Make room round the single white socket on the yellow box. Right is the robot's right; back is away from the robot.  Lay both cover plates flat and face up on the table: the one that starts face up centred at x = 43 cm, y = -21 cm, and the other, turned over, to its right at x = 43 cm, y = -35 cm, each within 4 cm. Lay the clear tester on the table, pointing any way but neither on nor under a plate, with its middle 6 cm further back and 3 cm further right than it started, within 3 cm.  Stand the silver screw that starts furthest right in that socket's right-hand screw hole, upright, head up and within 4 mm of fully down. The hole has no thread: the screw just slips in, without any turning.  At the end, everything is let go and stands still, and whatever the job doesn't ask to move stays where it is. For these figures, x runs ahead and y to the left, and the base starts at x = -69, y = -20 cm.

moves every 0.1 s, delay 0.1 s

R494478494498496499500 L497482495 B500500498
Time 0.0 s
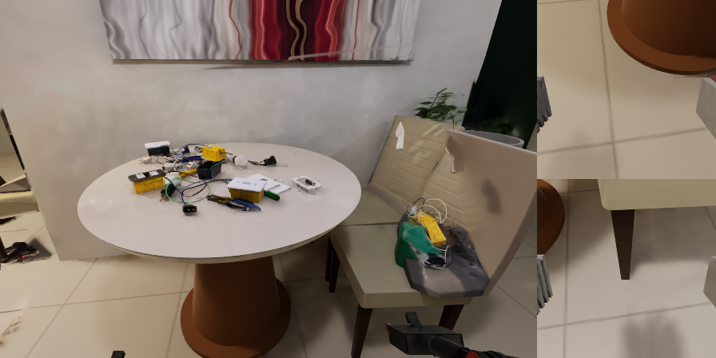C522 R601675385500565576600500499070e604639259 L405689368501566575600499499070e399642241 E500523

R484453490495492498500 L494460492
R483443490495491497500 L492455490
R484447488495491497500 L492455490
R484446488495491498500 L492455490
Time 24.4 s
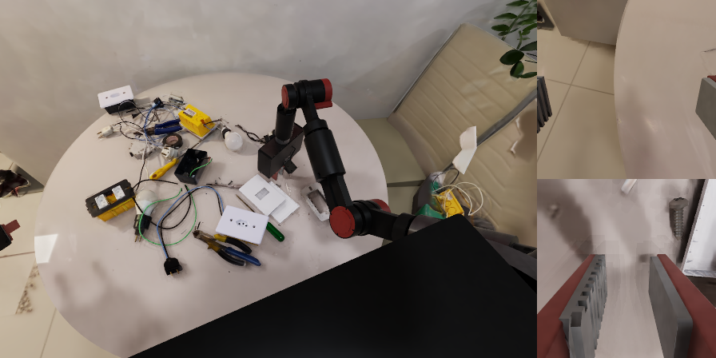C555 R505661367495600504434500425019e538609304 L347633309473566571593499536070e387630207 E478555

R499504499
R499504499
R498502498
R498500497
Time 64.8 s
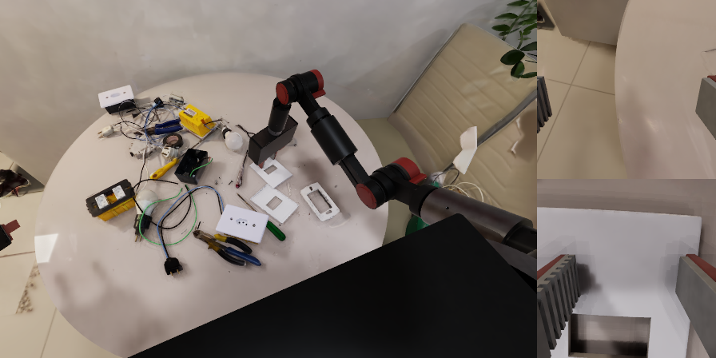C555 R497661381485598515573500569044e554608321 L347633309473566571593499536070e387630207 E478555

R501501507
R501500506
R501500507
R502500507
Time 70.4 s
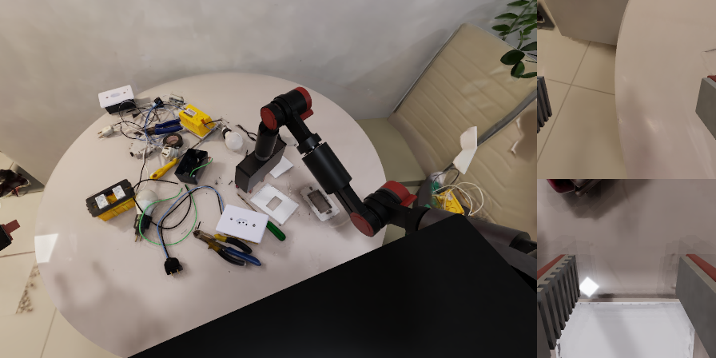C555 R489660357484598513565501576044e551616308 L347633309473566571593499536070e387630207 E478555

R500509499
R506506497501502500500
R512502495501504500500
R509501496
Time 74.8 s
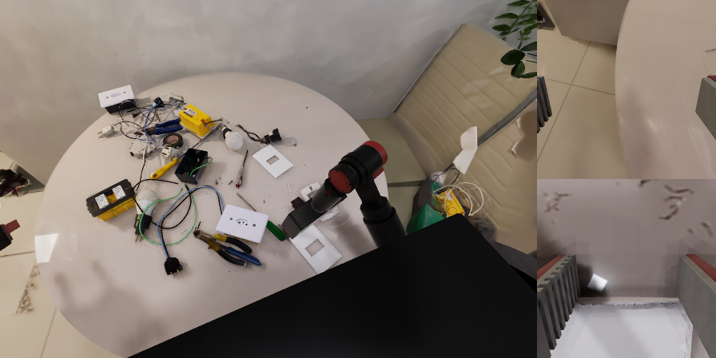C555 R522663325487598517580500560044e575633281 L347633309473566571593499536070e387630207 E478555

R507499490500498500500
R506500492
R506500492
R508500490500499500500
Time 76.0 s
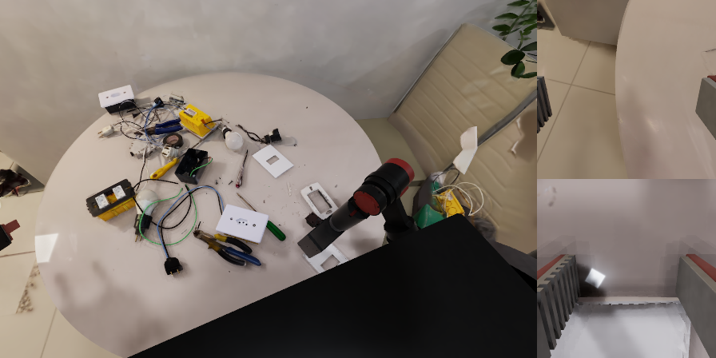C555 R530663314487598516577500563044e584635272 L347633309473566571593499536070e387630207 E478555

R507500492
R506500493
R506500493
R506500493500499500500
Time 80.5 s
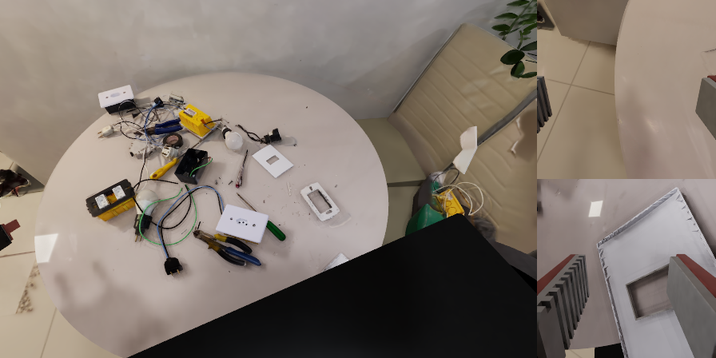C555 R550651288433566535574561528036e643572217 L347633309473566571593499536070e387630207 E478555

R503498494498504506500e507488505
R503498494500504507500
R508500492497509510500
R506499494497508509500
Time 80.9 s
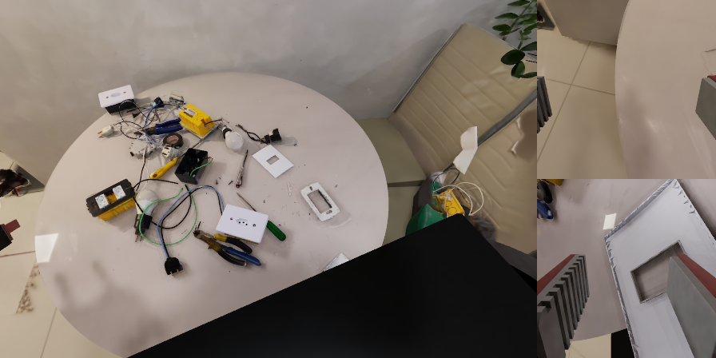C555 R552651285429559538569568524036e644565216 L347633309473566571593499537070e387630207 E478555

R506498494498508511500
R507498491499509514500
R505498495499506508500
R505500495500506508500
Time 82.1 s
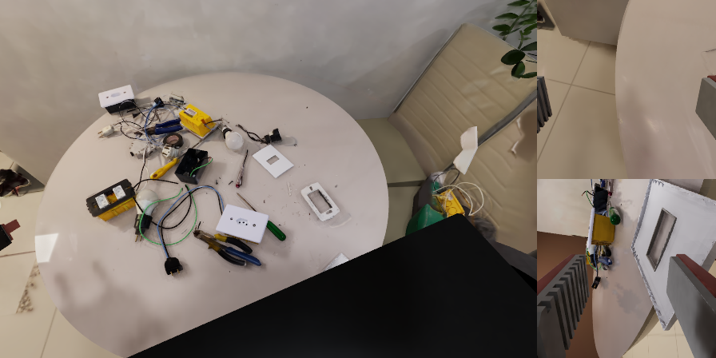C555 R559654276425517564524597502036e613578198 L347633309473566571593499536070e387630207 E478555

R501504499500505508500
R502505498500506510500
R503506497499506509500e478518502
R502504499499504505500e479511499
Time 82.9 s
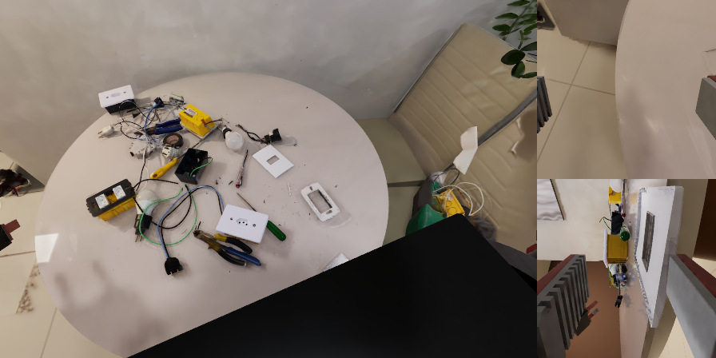C555 R561658275431506572508600500036e603588199 L347633309473566571593499536070e387630207 E478555

R501504500e488508502
R500503500500501502500
R500504500
R500504500500501502500
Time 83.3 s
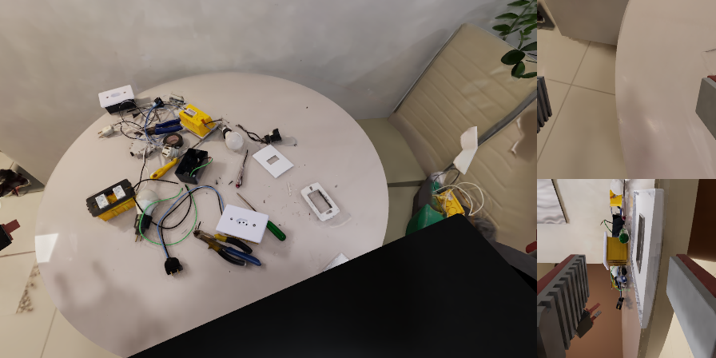C555 R561659275432504573505600500036e600591200 L347633309473566571593499536070e387630207 E478555

R501503500
R501504500500501501500
R500504499500502502500e491506502
R500504499e491507503
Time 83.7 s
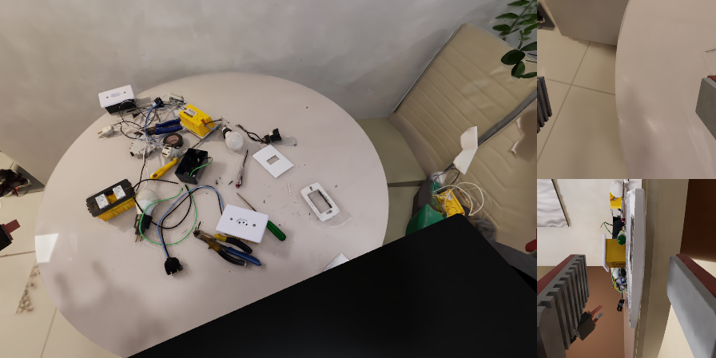C555 R561661275433502575502600500036e599594201 L347633309473566571593499536070e387630207 E478555

R500504500500501502500
R500503500
hold
hold
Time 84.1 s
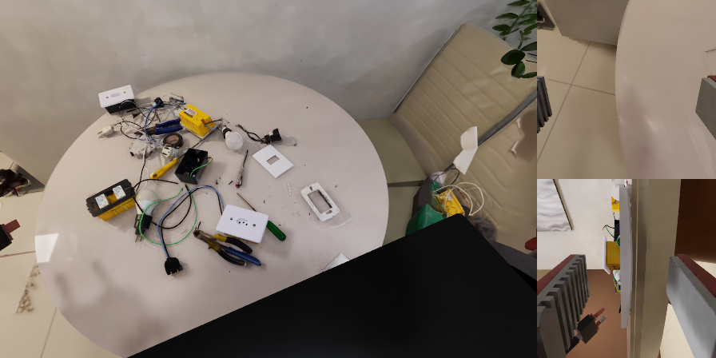C555 R561663275434501575501600500036e597596202 L347633309473566571593499536070e387630207 E478555

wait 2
R498499503
R496499505
R495500505
R495500505
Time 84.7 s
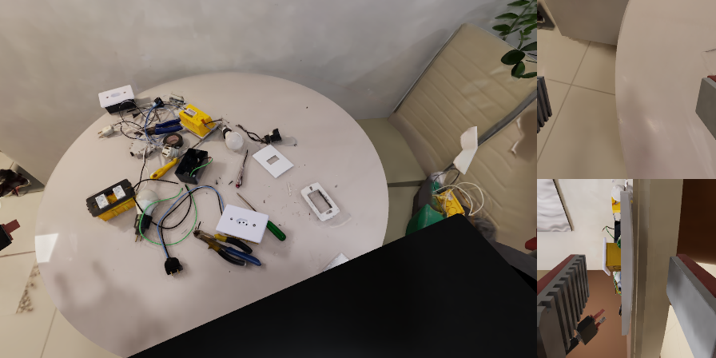C555 R560663277434501575501600500036e597596202 L347633309473566571593499536070e387630207 E478555

R496500505
R497500504
R497500503
R497500503
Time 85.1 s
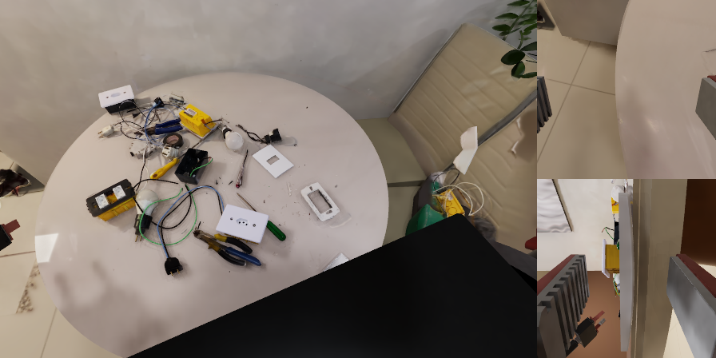C555 R559663278434501575501600500036e596596202 L347633309473566571593499536070e387630207 E478555

R497500503
R497500503
R497500503
R497500503
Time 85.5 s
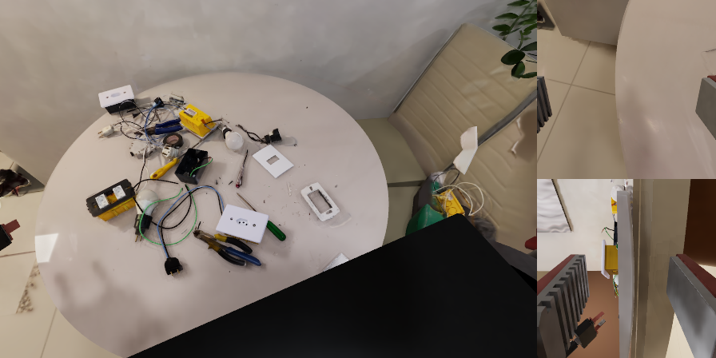C555 R558663280434501575501600500036e595597203 L347633309473566571593499536070e387630207 E478555

R497500503
R497500503
R497500503e493501500
R496500503e493501500
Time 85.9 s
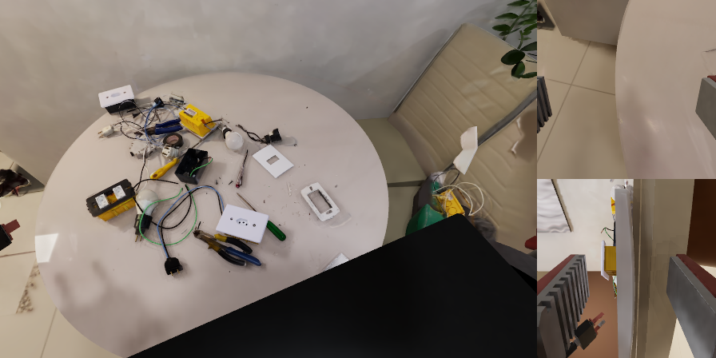C555 R556663281434501575501600500036e594597203 L347633309473566571593499536070e387630207 E478555

R497499503
hold
hold
hold
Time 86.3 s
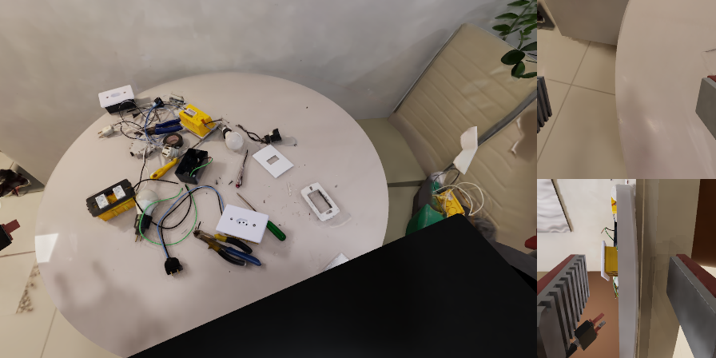C555 R555663282434501575501600500036e593597203 L347633309473566571593499536070e387630207 E478555

hold
R500501500500501500494
R500500499500501500494
R500500500500500500488
R500500500500500500488
R500500500500500500488
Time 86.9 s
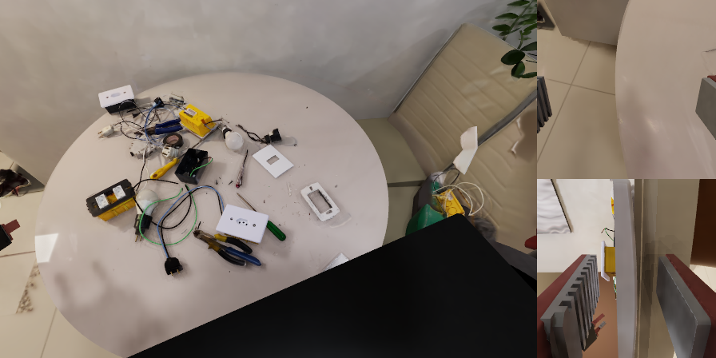C555 R555663282434501576500600500022e593597203 L347633309473566571593499536070e387630207 E478555

R500500500500500500488
R500500500500500500490
R500500500500500500492
R500500500500500500494
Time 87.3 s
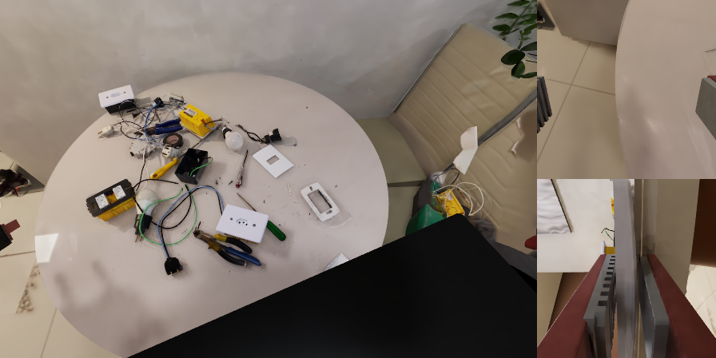C555 R555663282434501576500600500006e592597202 L347633309473566571593499536070e387630207 E478555

R500500500500500500495
R500499500500500500495
R500499500500500500495
R500476500500500500504
R499452500501500499500
R494450505506496495500
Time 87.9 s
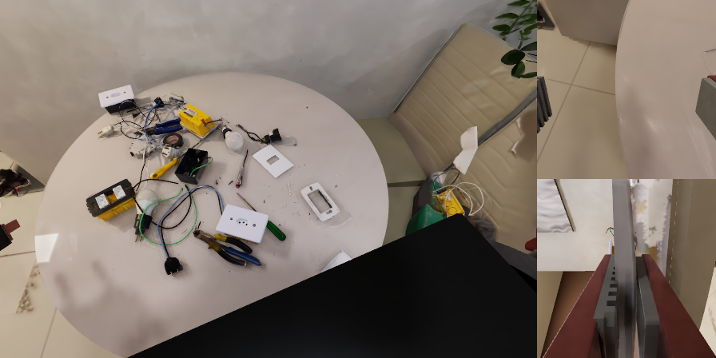C555 R555652282434500575501600501006e592592199 L347633309473566571593499536070e387630207 E478555

R488457509510493491500
R486465512512492490500
R486475512512492490500
R485478512513492489500e499501501
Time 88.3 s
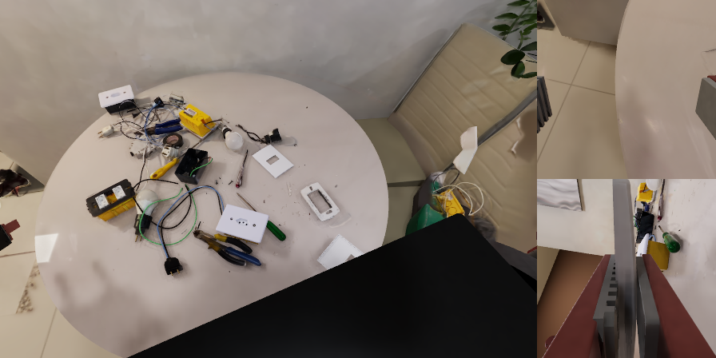C555 R549637287426498567514597518006e593584195 L347633309473566571593499536070e387630207 E478555

R485479513513491489500e500503502
R486479513512492489500
R485479513513492489500
R485479513513491490500
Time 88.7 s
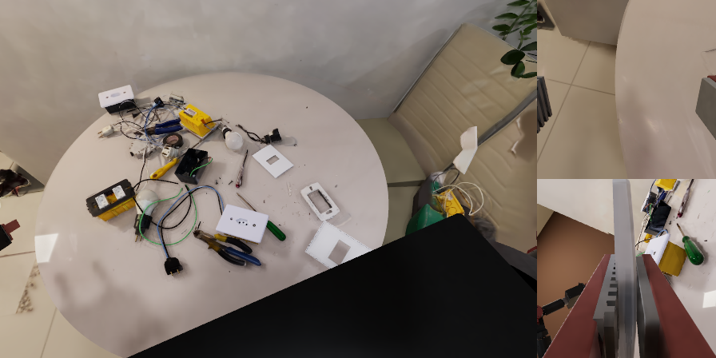C555 R543628292418499557526589538006e595585197 L347633309473566571593499536070e387630207 E478555

R486480512513491490500
R485480513513492489500
R485480513513492489500
R486480512513491489500
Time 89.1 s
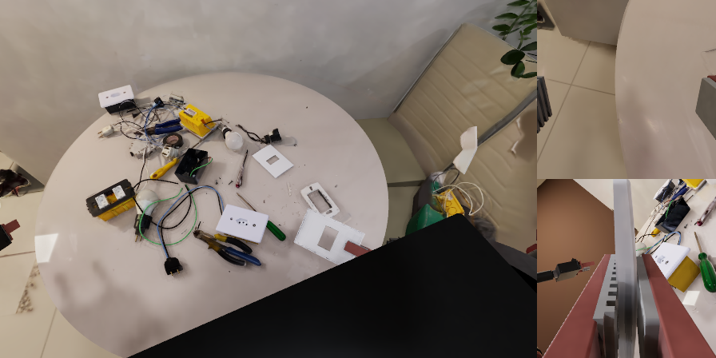C555 R537621297412502547532576556006e600589199 L347633309473566571593499536070e387630207 E478555

R486480512512491489500
R485480512513492489500e516522519
R485480512513492489500e516526524
R492489507507495494500
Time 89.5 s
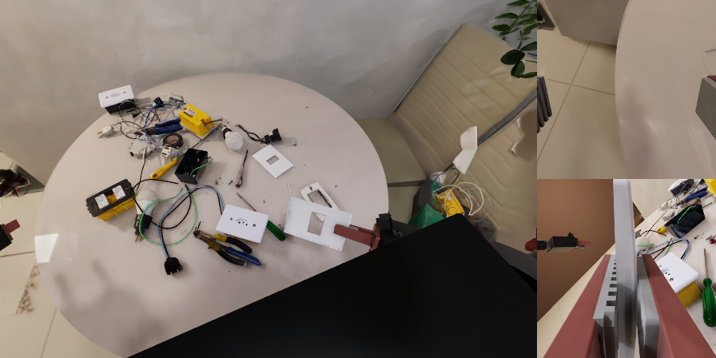C555 R530611304407511535535556575006e607597206 L347633309473566571593499536070e387630207 E478555

R498497502503498499500
hold
hold
hold
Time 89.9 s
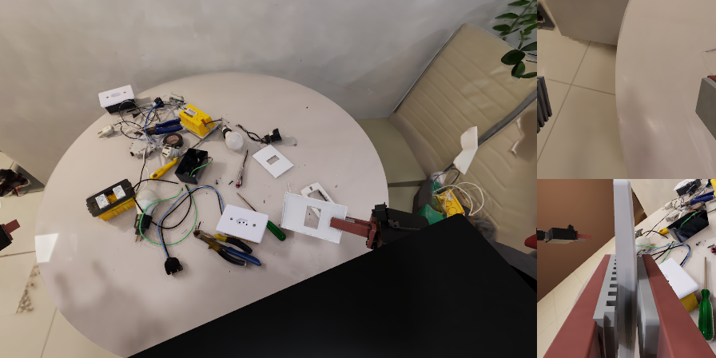C555 R529611304407511534534554577006e610601210 L347633309473566571593499536070e387630207 E478555

hold
R500501501501500499500e501500500
R498503504505499498500e504504505
R495506508509498497500e508510512
R493510512514497495500e513515519
R491513516518496493500e516519526
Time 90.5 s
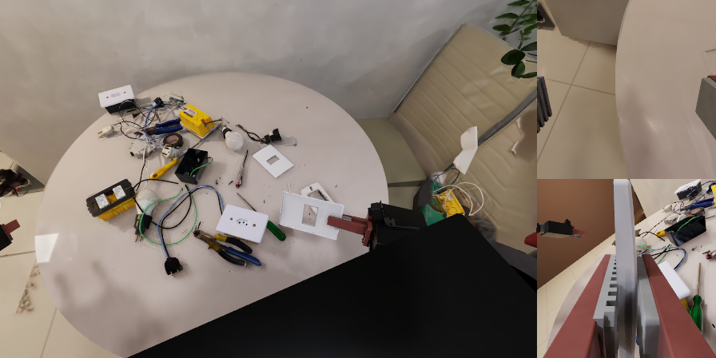C555 R528613307406511533535544583006e612604214 L347633309473566571593499536070e387630207 E478555

R490517520521495492500e519521533
R490521525525495490500e521522540
R491524529527495487500e522520544
R493526533529494485500e522518549
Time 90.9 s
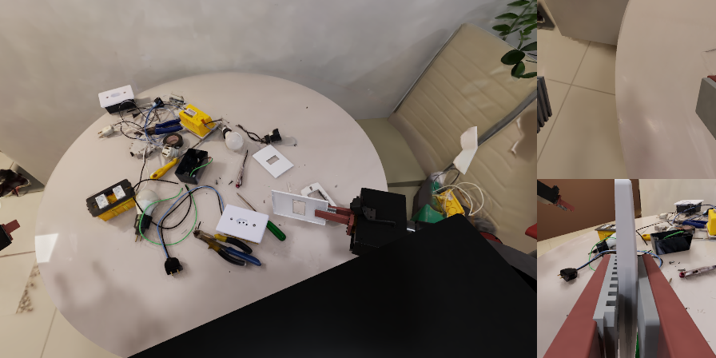C555 R523622318406514530531502595006e621613231 L347633309473566571593499536070e387630207 E478555

R496528538531495483500e522513552
R501528544533495481500e522509554
R506528548533495480500e521504554
R512526555533497479500e520499553
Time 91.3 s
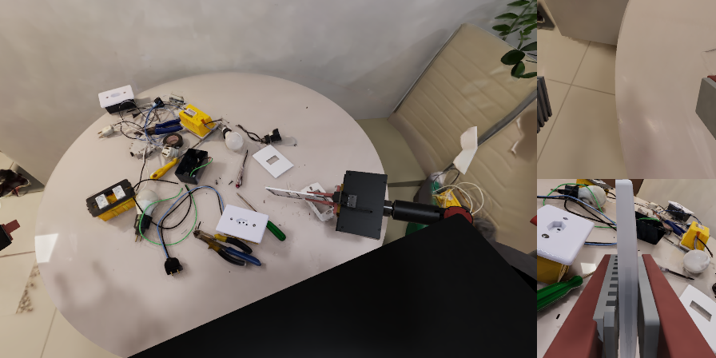C555 R523635336409525533516449585006e631617252 L347633309473566571593499536070e387630207 E478555

R518523557532497478500e519494550
R524518559531497478500e517490545
R527512557529499479500e516488539
R529507553526500480500e514486532
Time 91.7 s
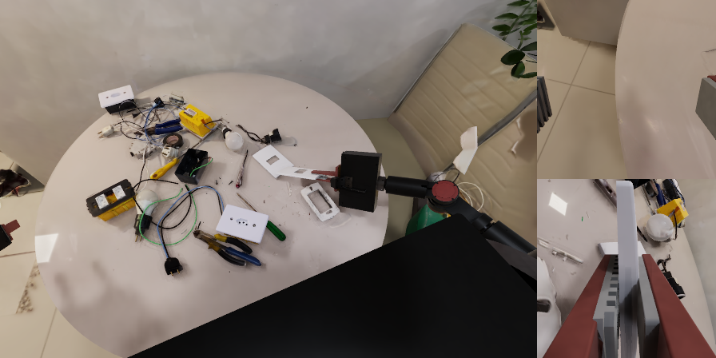C555 R531643358417535542494418556006e637615270 L347633309473566571593499536070e387630207 E478555

R529504549522500482500e512486528
R526500540517500486500e509488521
R520498529513500489500e506491514
R512499517507500494500e504495508
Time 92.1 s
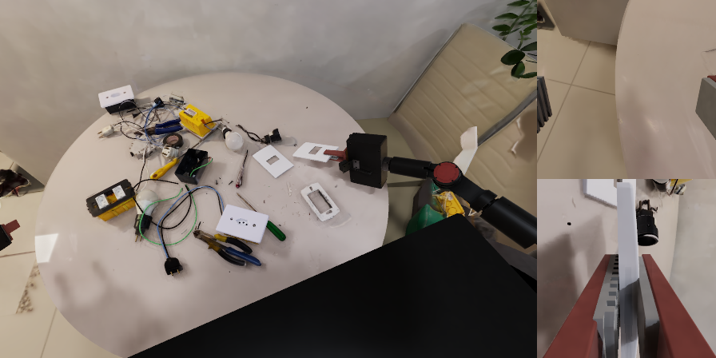C555 R544644378427541555470409527006e642610281 L347633309473566571593499536070e387630207 E478555

R504499506502500498500e501498503
hold
hold
hold
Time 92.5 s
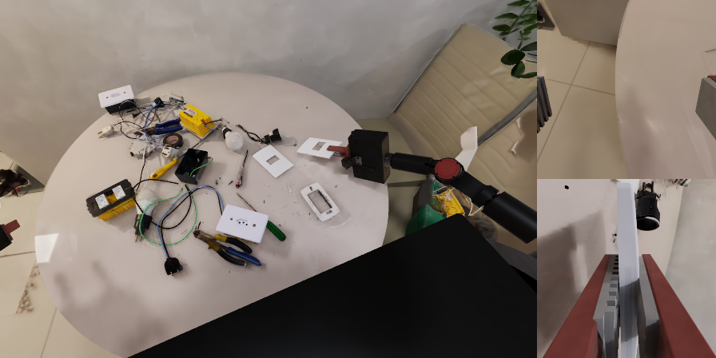C555 R545645380428541556468409526006e643609282 L347633309473566571593499536070e387630207 E478555

hold
R500503500
R500506500
R500506499
R499505499
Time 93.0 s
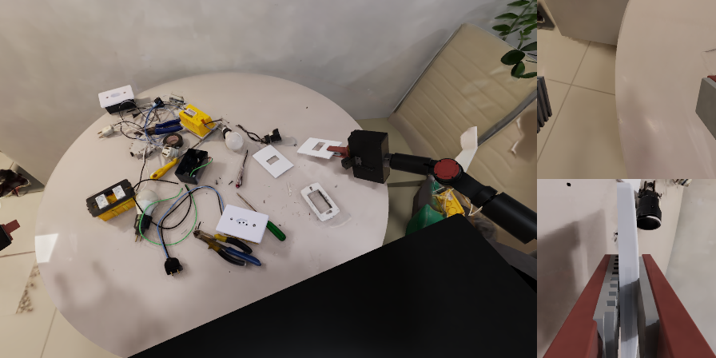C555 R545646380428541556467409525006e642610282 L347633309473566571593499536070e387630207 E478555

R499505499
R500505500
R500504500
R499504499
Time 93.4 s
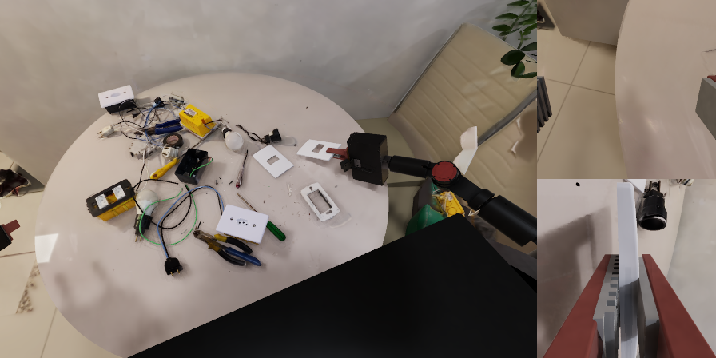C555 R545648380428541556467409525006e641611281 L347633309473566571593499536070e387630207 E478555

R500504499
R500504499
R500504500
R500504500
